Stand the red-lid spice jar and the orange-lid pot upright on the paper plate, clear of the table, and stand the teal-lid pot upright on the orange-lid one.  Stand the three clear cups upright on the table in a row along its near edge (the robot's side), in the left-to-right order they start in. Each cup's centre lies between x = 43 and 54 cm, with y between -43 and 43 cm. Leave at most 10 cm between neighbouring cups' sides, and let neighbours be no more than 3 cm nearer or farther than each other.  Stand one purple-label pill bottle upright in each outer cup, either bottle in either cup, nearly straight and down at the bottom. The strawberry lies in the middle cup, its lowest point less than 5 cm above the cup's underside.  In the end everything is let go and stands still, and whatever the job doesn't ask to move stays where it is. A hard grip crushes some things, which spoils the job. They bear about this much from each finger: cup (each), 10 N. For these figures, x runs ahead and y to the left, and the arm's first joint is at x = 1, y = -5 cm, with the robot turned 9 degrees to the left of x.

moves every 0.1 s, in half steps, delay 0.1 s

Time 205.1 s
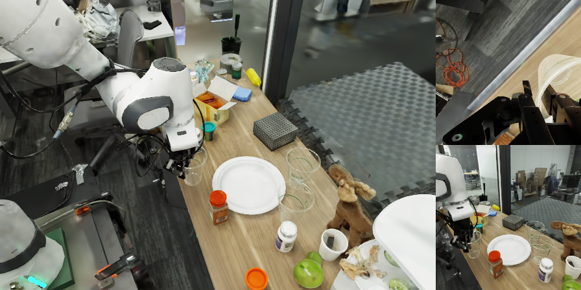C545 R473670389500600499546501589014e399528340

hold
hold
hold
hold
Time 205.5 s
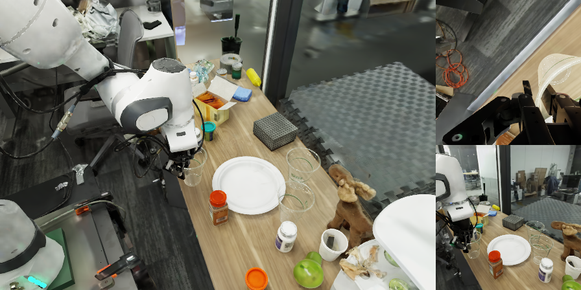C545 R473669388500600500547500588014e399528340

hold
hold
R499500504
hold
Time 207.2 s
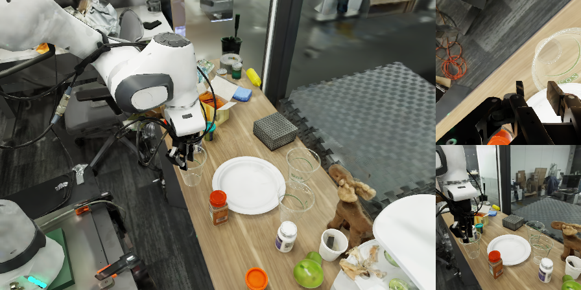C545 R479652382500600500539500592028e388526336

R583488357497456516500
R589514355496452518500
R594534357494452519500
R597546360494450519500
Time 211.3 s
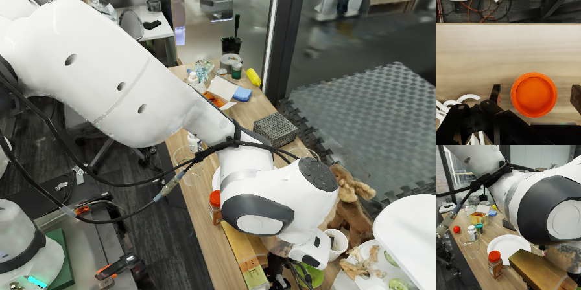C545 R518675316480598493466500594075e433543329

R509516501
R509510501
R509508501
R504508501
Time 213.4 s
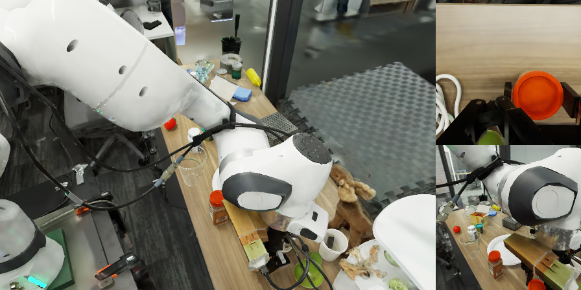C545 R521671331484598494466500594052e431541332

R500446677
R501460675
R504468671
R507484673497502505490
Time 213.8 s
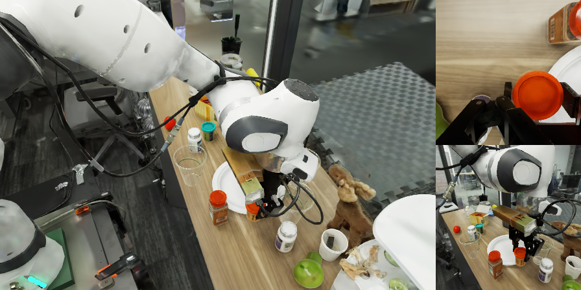C545 R521663360484599495465499594052e429540339

R511496673496502506490
R512520671496502506490
R515538666496502506490
R515564628496502506490
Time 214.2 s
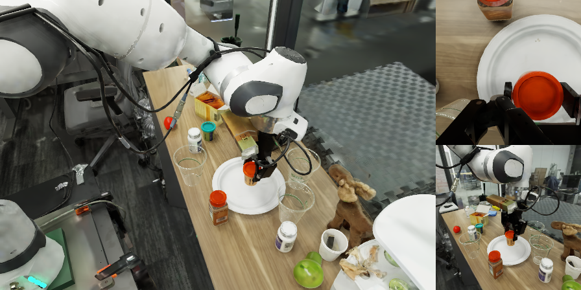C545 R521662387485599495465499594052e432544347

R516582592496502506490
R515578546496502506490
R517568520
R519542506
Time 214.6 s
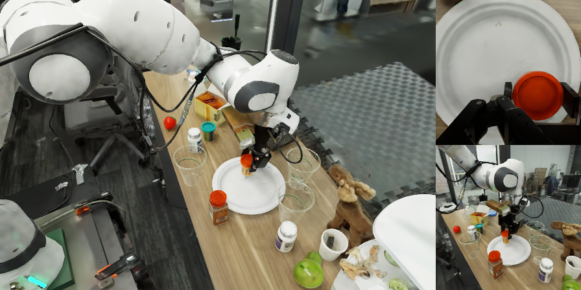C545 R520673401482598495466499594052e438552354

R516518503
R516502503
R513498502
R511500501
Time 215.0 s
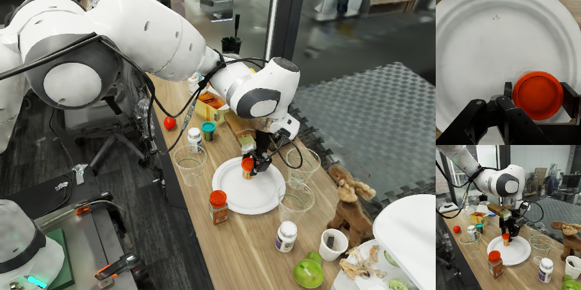C545 R521677401482598495466499594052e440555355

R508502499
R506502498
R504502499
hold
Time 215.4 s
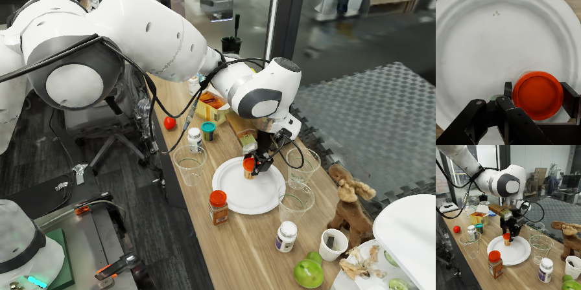C545 R523677401482598495466499594052e441555355

hold
R497498497
R497498497
R497498497
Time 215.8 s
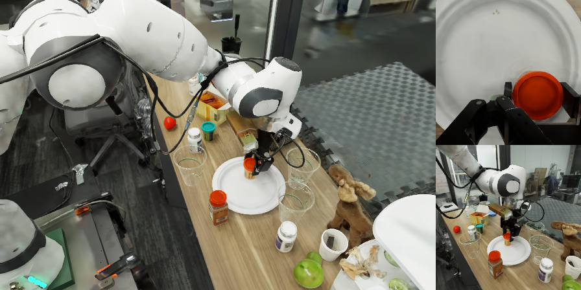C545 R523677402482598494466500594052e441556355

hold
hold
hold
R499498498500500500515
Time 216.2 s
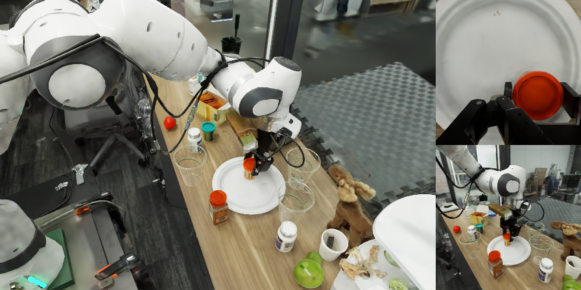C545 R523677401482598493466500594052e441556356

R500498500500500500515
R499478498500500500515
R501456496500498500509
R506418475502494499500
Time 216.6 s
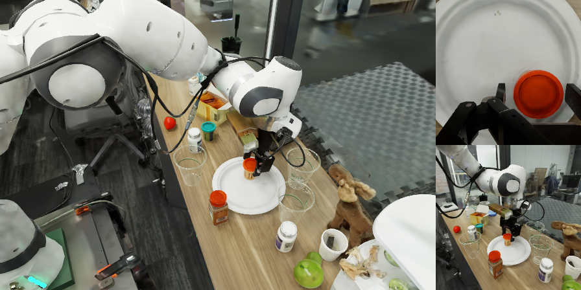C545 R523676401482598493466500594066e441555355

R511384452505488496500
R522374408508476493500
R531380370512464492500
R534412337513456489500
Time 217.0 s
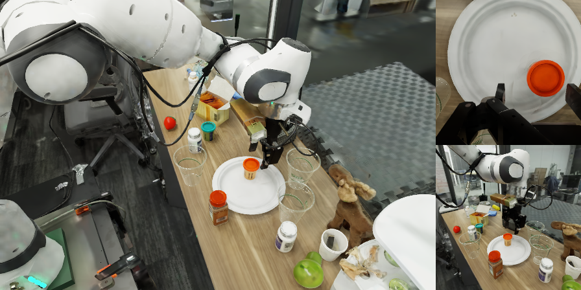C545 R528661395485599493461500592067e437550351

R533446320513452489500
R532480317513448487500
R536504324514446485500
R533524344511448484500
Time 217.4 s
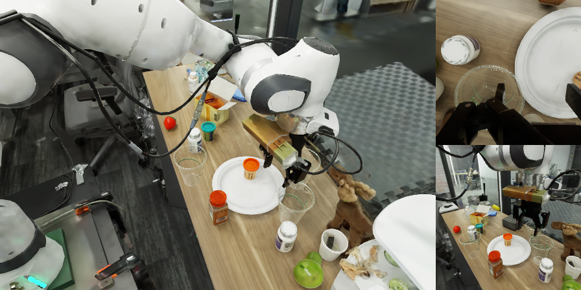C545 R535651368491599496443498582067e433544341

R531534363510452484500
R519538405508462487500
R513538439507472489500
R506528475508480491500
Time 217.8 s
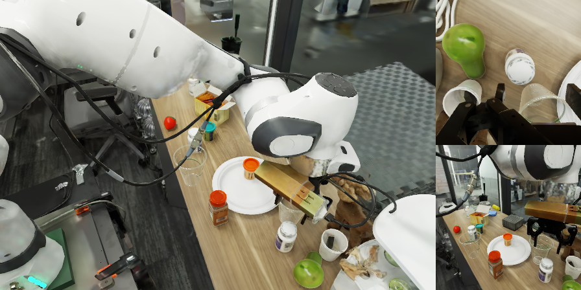C545 R540655346496600497428499570067e433543334

R504520494506486492500
R504514505506490494500
R504510505506492494500
R504508505504494494500
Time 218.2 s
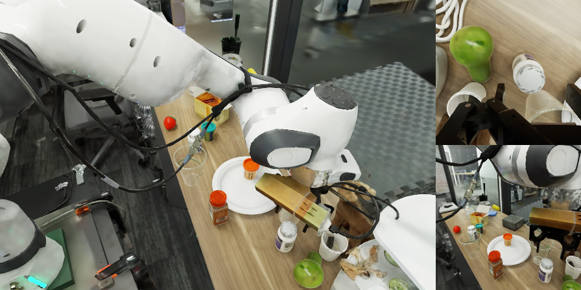C545 R541657343497600498425500566067e433543333

R504508505504494494500
R499508504505496496500
R497504505506498498500
hold
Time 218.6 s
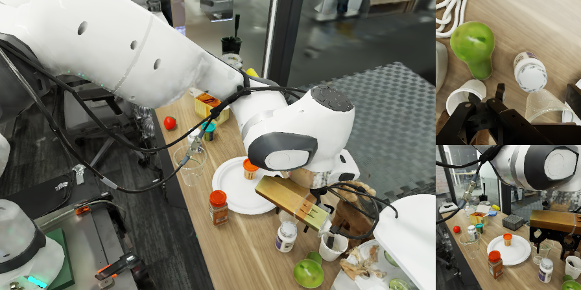C545 R541658344499600499424501565067e433543333

hold
R498496501
R498496501
R498496501
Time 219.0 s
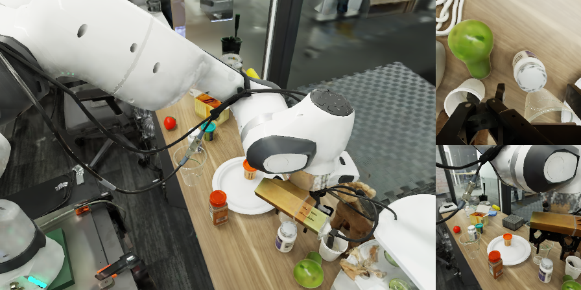C545 R541659344500600500424500565067e433543333

R498496501
hold
hold
hold
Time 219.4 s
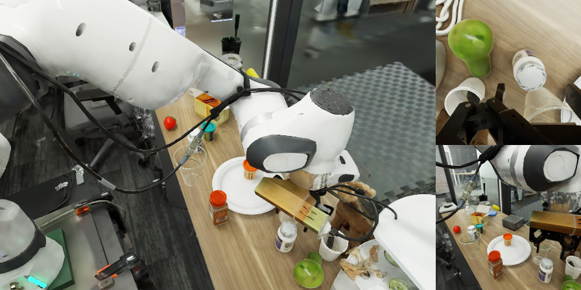C545 R541658344500600500424500565067e433543332

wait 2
R497514499
R497526499
R497546499
R502564499
R508566499
R510564499
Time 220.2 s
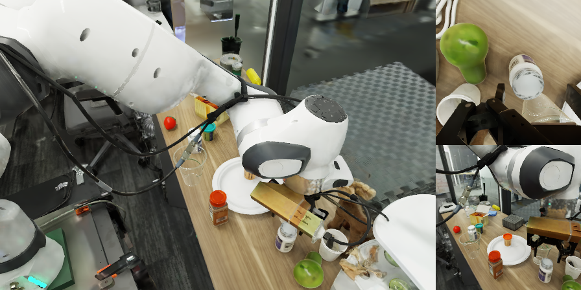C545 R539663344499600501424499565067e434544332

R515544499
R514528497
R514514497
R514508497
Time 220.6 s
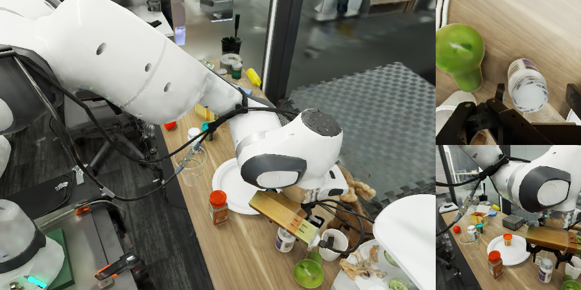C545 R539669344499600501424499565067e436546333

R514508497
R514508497
R512508498
R512508498
R510506499
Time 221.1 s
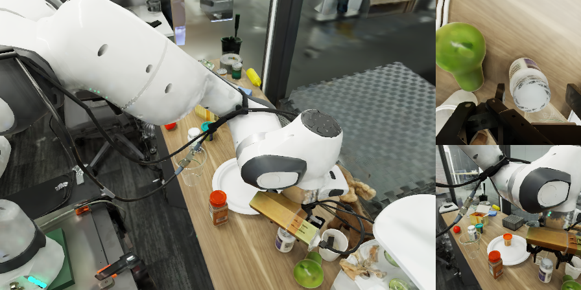C545 R540669344500600501424499565067e437546333

R508502497
R504500499
hold
hold
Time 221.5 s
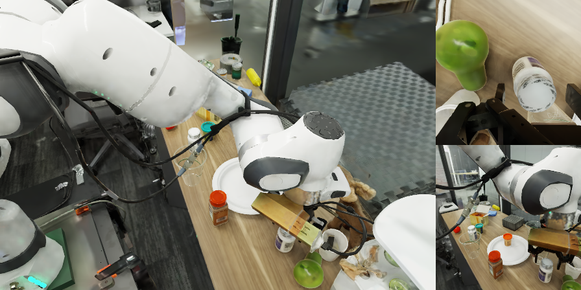C545 R541670344500600501424499565067e437547333

hold
hold
R498498501498498501460
R498498501498498501460
R498498501498500501460
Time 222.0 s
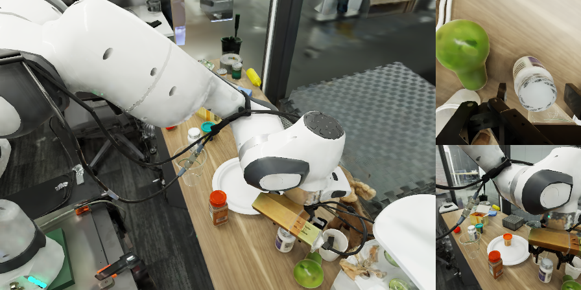C545 R541670344500600501424499565059e438547333

R498498501498500501460
R497498499498500501460
R497498499500500500461
R497482499500502500461
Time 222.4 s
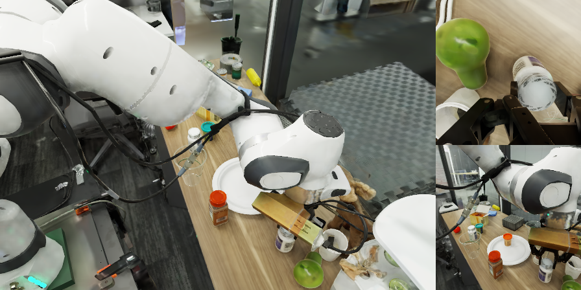C545 R541670344500600500423500564040e437547333

R497464499500502500461
R490424501
R482388504
R448364515501508502490
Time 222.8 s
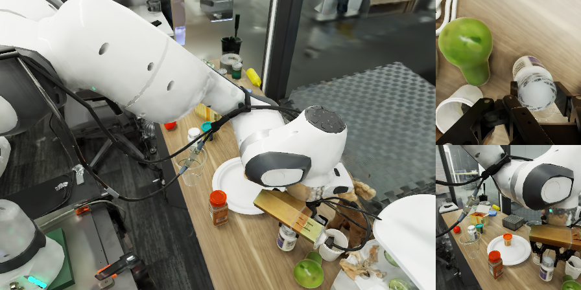C545 R542666344501600500423501564040e435545333

R416354528501514502490
R378374547501522502490
R347396561503526501490
R329426576503530501490
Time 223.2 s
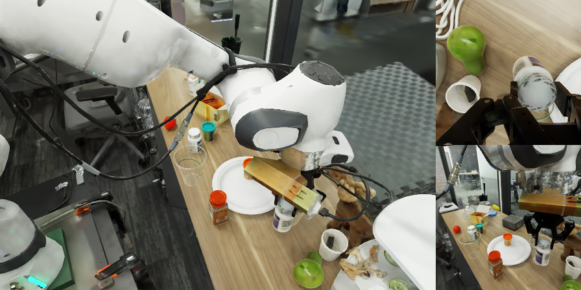C545 R535646348501600499427501569040e424537333

R321446584503532501490
R322462593504534501490
R327472600504534501490
R337480607504534501490
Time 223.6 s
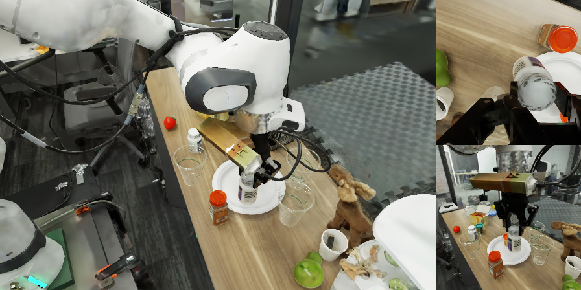C545 R513638361500600498438501578040e405529335

R347486612504536501490
R360494618504536499490
R371498621502534499490
R392502612502532499490
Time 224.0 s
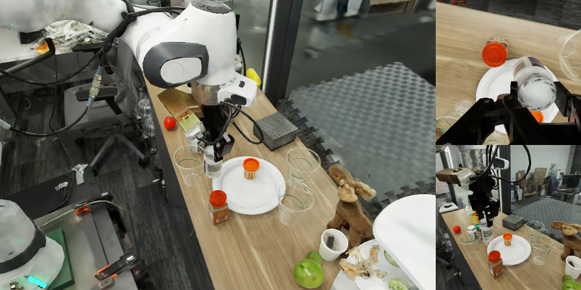C545 R493636379500600499451501587040e391526335

R412506603504528499490
R437508578504524499490
R454508557504518499490
R473506532504514499490
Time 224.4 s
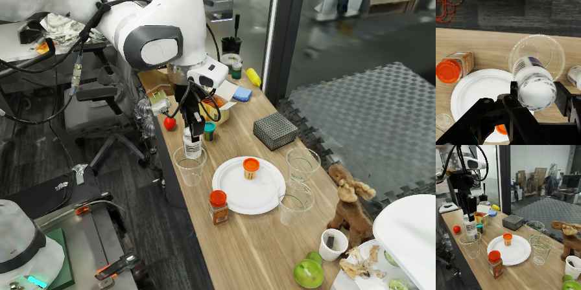C545 R480636395500600498461502592040e386526337

R485504518504510501490
R492504507506506500490
R494504506506506500490
R493504504504504501490
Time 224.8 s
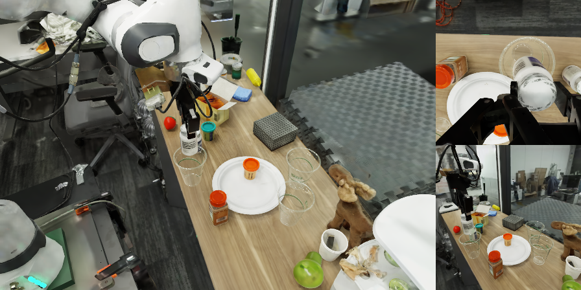C545 R479636397500600498464502593040e386526337

R495504504504504499490
R494504502
R496502501
hold
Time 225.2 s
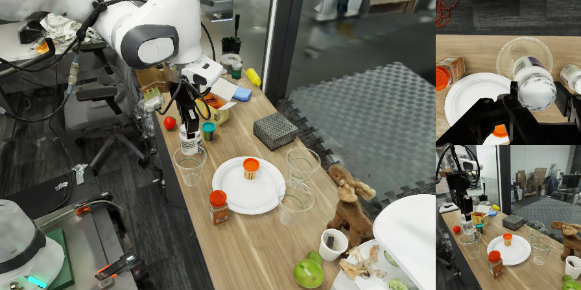C545 R478637398500600499466500594040e386526337

R499496498
R499496498
hold
hold
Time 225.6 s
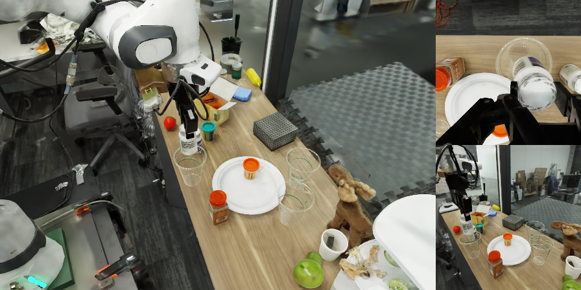C545 R478637398500600500466500594040e385526337

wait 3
R503516497
R505532496
R505564496
R504592499
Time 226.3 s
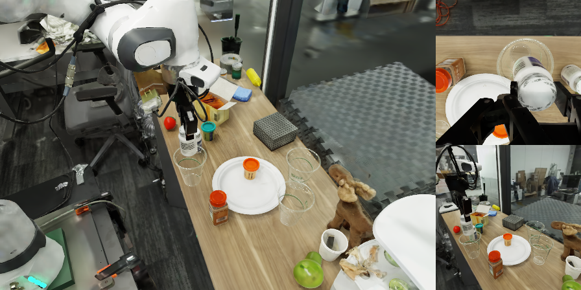C545 R478638397501600500466500594040e386526337

R504616501
R505628503
R509622501
R509610503
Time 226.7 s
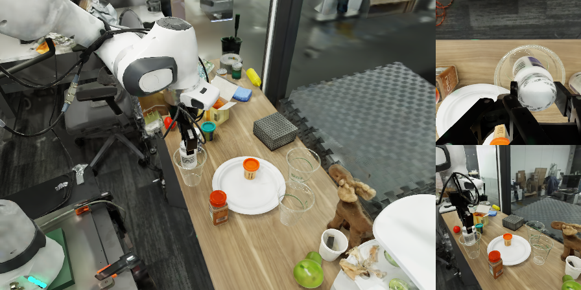C545 R477653397500600501467499594040e392526339

R509586503
R509566503
R509540503
R509522501
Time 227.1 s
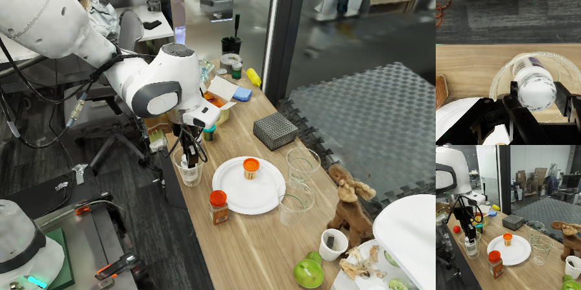C545 R477665397500600501467499594040e401528342

R508512499
R508508499
R508506499
R508506499
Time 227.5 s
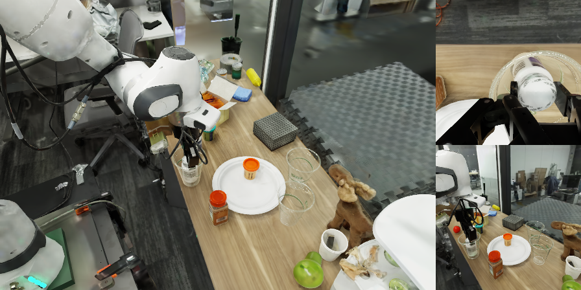C545 R477667397500600500467500594040e403529342

R507506502
R507504502
R505502503
hold
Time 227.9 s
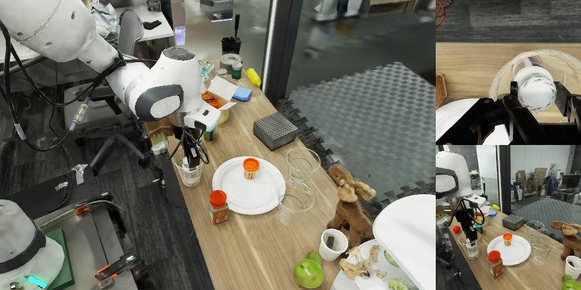C545 R478668397500600500466500594040e404529342

hold
hold
hold
hold
R497498499500500500514
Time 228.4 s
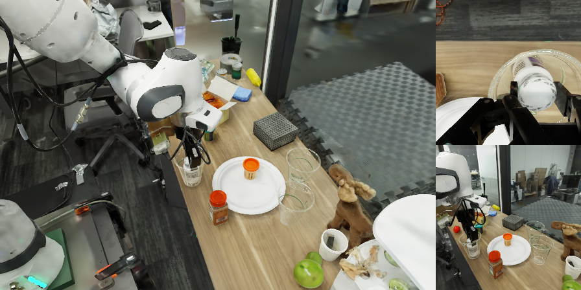C545 R479668397500600500466500594040e404529343

R497498499500500500507
R497478499500500500507
R498458501
R497416503
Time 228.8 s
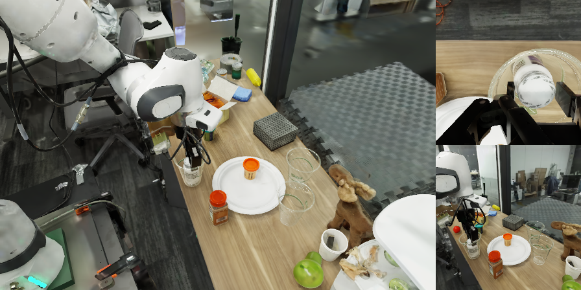C545 R479667398501600500466500594046e404529342

R494378506
R499378547
R503392585
R511446629502496506500
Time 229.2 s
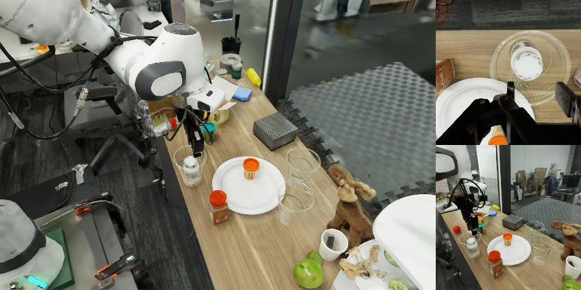C545 R482653401503600499467502594047e398528341

R519496658503500508500
R527544672501500508500
R537578675499500509500
R540594658497502511500
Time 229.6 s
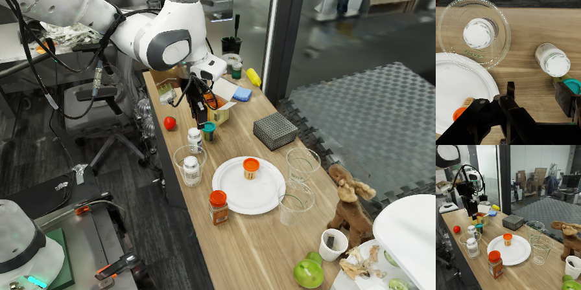C545 R484648422504600501465501594047e405530346

R539596643497502509500
R533582605499502509500
R527568575498502507500
R518540541
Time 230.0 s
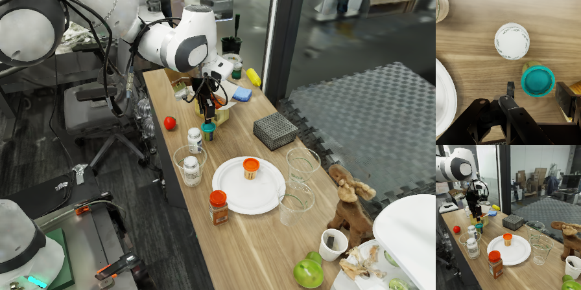C545 R488661442502600501466499594047e421540357

R511518522
R505502509
R501494502
R497494499
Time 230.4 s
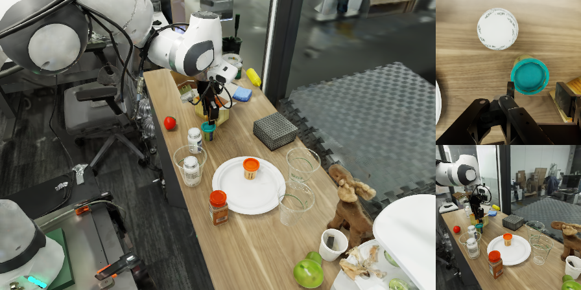C545 R490665446501600502466499594047e426545360

R495496497
R495498497
hold
hold
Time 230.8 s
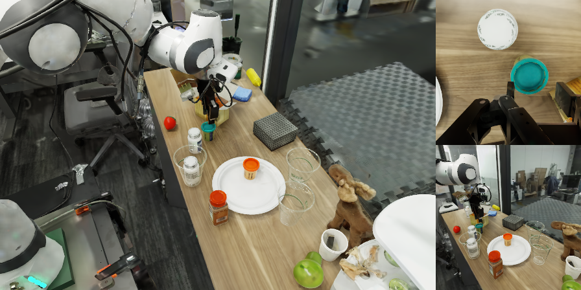C545 R490665446500600500466500594047e426545361

hold
hold
hold
hold
R498514501500500500529
